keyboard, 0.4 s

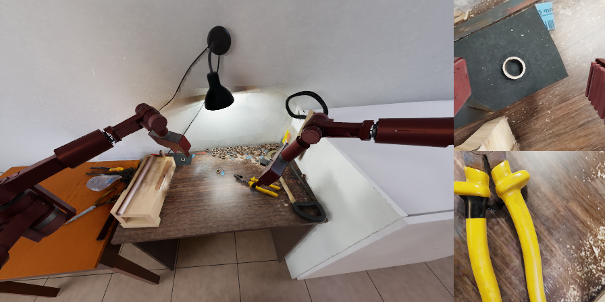R 148 550 416, -29 93 23, 58 -2 81, 92. L -238 529 551, 14 94 31, 91 0 -42, 64. Base. Camera 605, -2 69 72, 100 2 0

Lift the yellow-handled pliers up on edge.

R> d4 s21 k3 q13 l3
